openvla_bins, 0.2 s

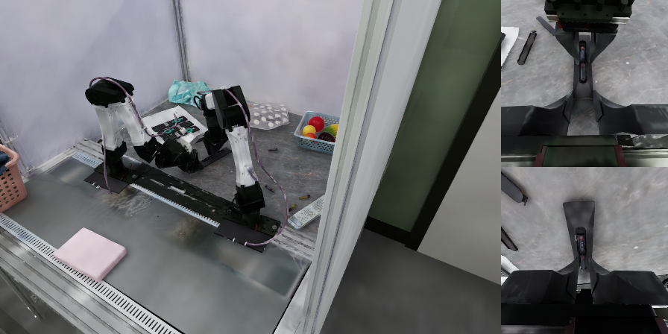R -161 -62 1438, 9 70 71, 66 49 -57, 19. L -222 -13 1406, 67 -12 73, 69 46 -56, 44. Camera 902, 0 -77 -64

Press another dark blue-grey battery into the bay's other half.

128 127 129 130 128 128 56 128 128 128 128 128 128 0
